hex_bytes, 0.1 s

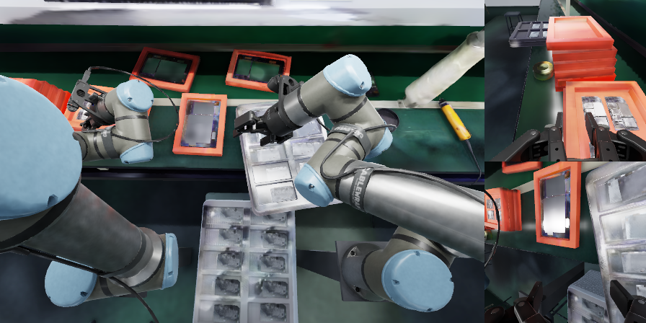R 14 580 276, -57 82 0, 82 57 -1, 88. L -493 640 371, -81 58 14, 15 -3 99, 33. Camera 751, 0 94 34, 100 0 0

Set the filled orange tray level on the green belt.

8008008008008008000027C27FA8318008008009F8
